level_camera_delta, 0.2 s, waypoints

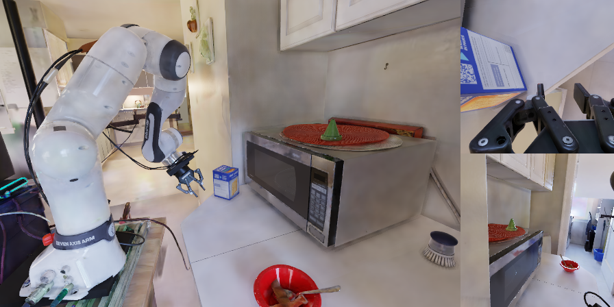R -163 445 922, 60 80 -9, -73 49 -48, 43. Camera 491, -1 27 96, 100 4 0

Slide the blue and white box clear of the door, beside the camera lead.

R513500517502505498501
